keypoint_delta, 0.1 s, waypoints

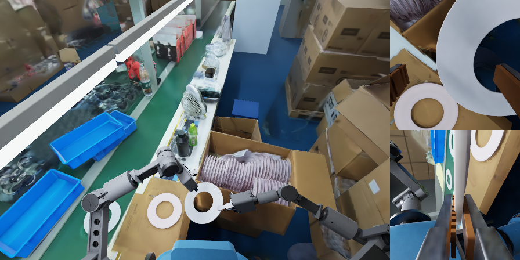R 103 859 318, -93 34 -10, 34 94 3, 4. L -28 836 430, 34 94 5, 50 -14 -85, 66. Camera 1081, -1 72 69, 100 2 0

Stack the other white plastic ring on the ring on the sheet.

R500500500502504500498495500 L513554493502499496498500503
